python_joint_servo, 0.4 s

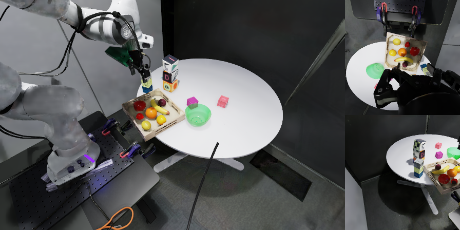R joints 46 -28 -39 -153 -20 129 20, 392 58 284, 2 3 -100, -6 100 3, 88. Camera 55 -542 758, 46 48 -75, 73 -69 0
arm.servo_j([0.797, -0.489, -0.676, -2.663, -0.355, 2.260, 0.357])
arm.gripper.move(0.088)

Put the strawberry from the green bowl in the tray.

arm.servo_j([0.834, -0.383, -0.722, -2.586, -0.330, 2.262, 0.300])
